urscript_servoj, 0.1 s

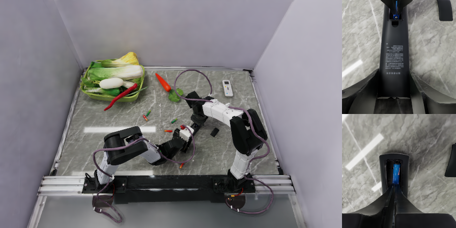R joints 29 105 70 -45 24 67, 326 -161 42, 35 -26 -90, -62 -78 -2, 5. L joints -67 116 42 50 -26 -10, 240 -88 18, 73 -59 -34, -63 -78 0, 47. Camera -181 20 953, 52 -3 -85, -1 -100 2
servoj([0.5115, 1.8317, 1.2134, -0.7821, 0.4141, 1.1632]) # right
rq_move(242) # right
servoj([-1.1747, 2.0162, 0.7377, 0.8787, -0.4614, -0.1767]) # left
rq_move(120) # left

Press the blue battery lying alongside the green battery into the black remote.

servoj([0.4910, 1.8625, 1.1992, -0.7408, 0.4153, 1.1477]) # right
rq_move(250) # left
